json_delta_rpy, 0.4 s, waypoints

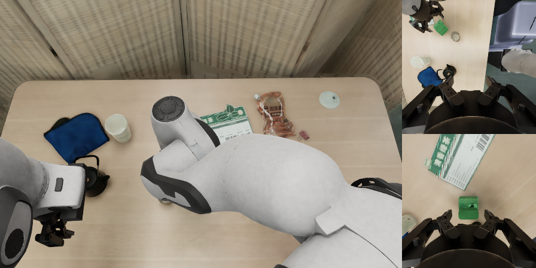R 496 34 75, -1 0 -100, -76 -65 1, 85. L 325 252 303, -3 1 -100, -100 0 3, 85. Camera 213 -20 903, 41 -2 -91, -6 -100 -1

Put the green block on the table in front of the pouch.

{"right": {"position": {"x": 0.8, "y": -1.9, "z": -46.0}, "rotation": {"roll": -0.1, "pitch": -0.4, "yaw": -0.8}}}
